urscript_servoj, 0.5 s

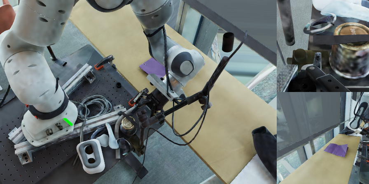R joints -6 38 -18 -121 -14 100 -17, 239 -215 170, -89 -2 -46, -3 100 1, 70. Camera 15 -503 990, 32 41 -86, 79 -62 0
servoj([-0.1065, 0.6607, -0.3069, -2.1190, -0.2503, 1.7486, -0.3036])
rq_move(52)

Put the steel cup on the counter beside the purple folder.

servoj([-0.1022, 0.6115, -0.3138, -2.2025, -0.2578, 1.8088, -0.2838])
